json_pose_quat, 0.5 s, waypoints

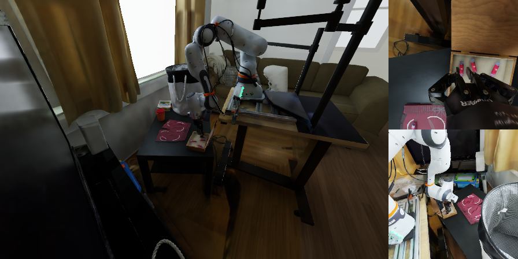R 247 226 37, -26 -6 -96, -16 99 -1, 28. Camera -36 1172 744, 29 -78 -55, -94 -35 0
{"arm": {"position": [0.247, 0.226, 0.037], "rotation": [0.135, 0.079, -0.987, 0.017], "gripper": 0.028}}

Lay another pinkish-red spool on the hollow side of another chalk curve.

{"arm": {"position": [0.250, 0.229, 0.027], "rotation": [0.123, 0.070, -0.990, 0.012], "gripper": 0.027}}
